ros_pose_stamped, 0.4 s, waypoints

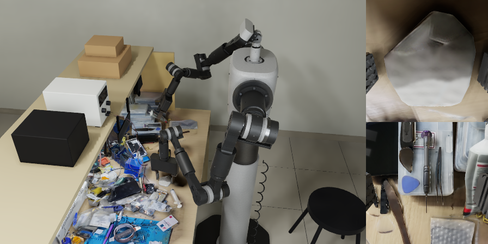R 514 -228 135, 43 9 -90, 20 -98 -1, 79. L 397 209 16, -1 -1 -100, -98 22 1, 80. Camera 111 1552 1314, 12 -82 -56, -99 -14 0
right_pose: {position: {x: 0.5139, y: -0.2282, z: 0.1351}, orientation: {x: -0.969, y: -0.097, z: -0.225, w: 0.026}}
right_gripper: {position: 0.0790}
left_pose: {position: {x: 0.3969, y: 0.2092, z: 0.0162}, orientation: {x: 0.625, y: -0.781, z: 0.000, w: 0.005}}
left_gripper: {position: 0.0800}

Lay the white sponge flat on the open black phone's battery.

right_pose: {position: {x: 0.5140, y: -0.2283, z: 0.1352}, orientation: {x: -0.969, y: -0.098, z: -0.226, w: 0.026}}
right_gripper: {position: 0.0797}
left_pose: {position: {x: 0.3960, y: 0.2098, z: 0.0147}, orientation: {x: 0.625, y: -0.781, z: 0.000, w: 0.004}}
left_gripper: {position: 0.0767}
